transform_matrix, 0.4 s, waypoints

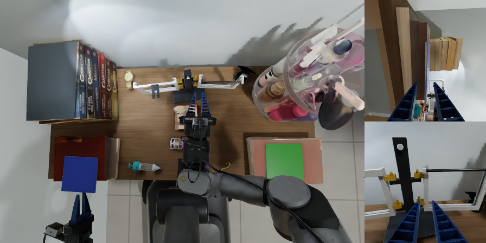R 449 -75 105, 99 -9 -9, -9 -100 0, 21. L 109 374 65, 99 4 -11, 11 1 99, 30. Camera 319 -39 700, 7 4 -100, -5 -100 -5
right matrix: 0.093 -0.095 0.991 0.449 -0.011 -0.995 -0.094 -0.075 0.996 -0.002 -0.094 0.105; gripper: 0.021
left matrix: -0.044 0.105 0.993 0.109 0.999 0.012 0.043 0.374 -0.007 0.994 -0.106 0.065; gripper: 0.030

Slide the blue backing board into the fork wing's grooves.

right matrix: 0.092 -0.093 0.991 0.449 -0.019 -0.996 -0.092 -0.075 0.996 -0.010 -0.094 0.105; gripper: 0.022
left matrix: -0.041 0.106 0.994 0.132 0.999 0.007 0.040 0.377 -0.002 0.994 -0.106 0.065; gripper: 0.025
